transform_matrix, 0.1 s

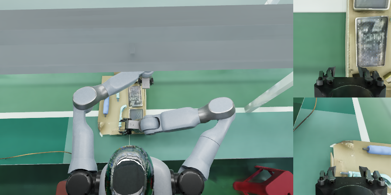R 316 122 91, 16 62 -76, 98 -4 18, 58. L 604 -40 90, 16 1 -99, -1 100 1, 58. Camera 19 -48 1285, 38 0 -92, -1 -100 -1
right matrix: -0.076 0.984 0.164 0.316 0.780 -0.043 0.625 0.122 0.621 0.175 -0.764 0.091; gripper: 0.058
left matrix: -0.987 -0.014 0.162 0.604 -0.013 1.000 0.007 -0.040 -0.162 0.005 -0.987 0.090; gripper: 0.058

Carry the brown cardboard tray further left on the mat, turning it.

right matrix: -0.154 0.979 0.135 0.274 0.762 0.031 0.647 0.153 0.629 0.203 -0.751 0.090
left matrix: -0.987 -0.014 0.161 0.604 -0.012 1.000 0.008 -0.040 -0.162 0.006 -0.987 0.090
